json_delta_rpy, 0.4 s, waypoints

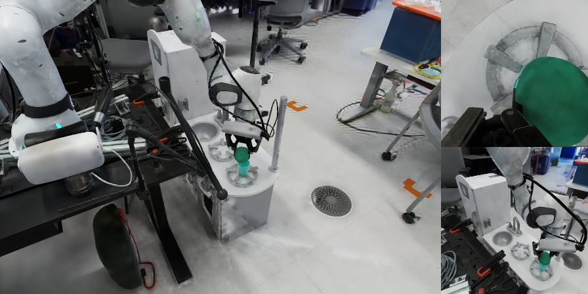R 578 -175 125, -9 -9 -99, -72 70 0, 51. Camera 140 -883 886, 33 68 -66, 90 -44 0

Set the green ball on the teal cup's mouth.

{"arm": {"position": {"x": 9.6, "y": 0.4, "z": -3.5}, "rotation": {"roll": 0.8, "pitch": -0.4, "yaw": 0.7}, "grip": 0.13}}
